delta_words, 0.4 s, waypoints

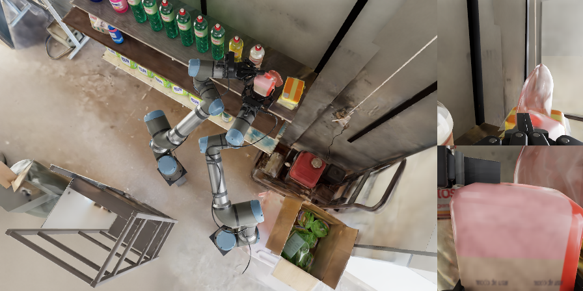R 218 1258 640, 50 1 87, 87 -1 -50, 88. L 192 1163 653, 100 4 -6, -6 1 -100, 0. Camera 2099, 0 96 26, 100 0 0

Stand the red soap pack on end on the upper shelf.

R left 5 down 8 near 9 tipaway 0 L right 3 down 6 away 2 tipleft 1
